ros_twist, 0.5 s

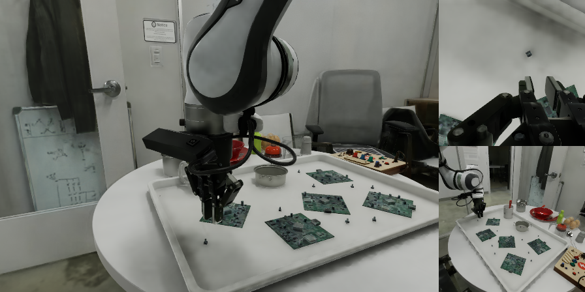R 525 292 54, 2 0 -100, 96 29 2, 18. Camera 129 497 305, 84 -47 -25, -49 -87 -2

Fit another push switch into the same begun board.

twist: {linear: {x: -0.008, y: 0.020, z: -0.017}, angular: {x: 0.01, y: -0.01, z: -0.04}}
gripper: {position: 0.017}
